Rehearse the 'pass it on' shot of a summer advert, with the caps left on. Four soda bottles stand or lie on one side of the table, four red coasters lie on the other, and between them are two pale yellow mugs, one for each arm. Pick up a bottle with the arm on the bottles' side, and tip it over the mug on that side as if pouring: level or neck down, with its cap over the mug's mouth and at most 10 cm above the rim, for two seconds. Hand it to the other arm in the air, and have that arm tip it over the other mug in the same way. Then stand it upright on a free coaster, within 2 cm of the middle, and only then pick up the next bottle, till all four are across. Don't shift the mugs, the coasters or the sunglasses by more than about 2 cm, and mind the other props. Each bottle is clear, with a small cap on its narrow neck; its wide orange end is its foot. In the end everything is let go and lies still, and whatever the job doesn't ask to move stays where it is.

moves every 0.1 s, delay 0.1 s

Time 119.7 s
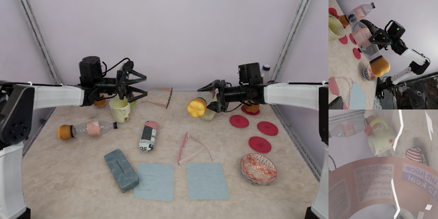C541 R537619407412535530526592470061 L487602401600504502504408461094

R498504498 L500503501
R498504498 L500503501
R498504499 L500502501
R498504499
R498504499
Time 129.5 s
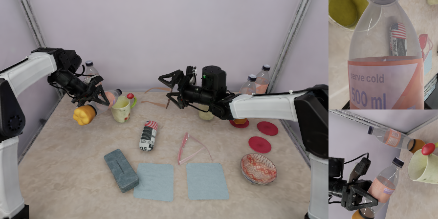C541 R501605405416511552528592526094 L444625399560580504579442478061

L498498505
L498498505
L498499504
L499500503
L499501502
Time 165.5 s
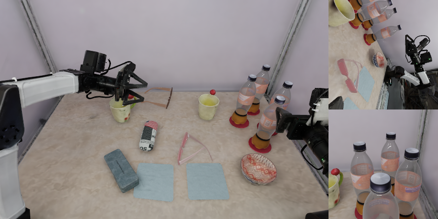C541 R601600367503508600600499497094 L486604394597523496520410460094

done
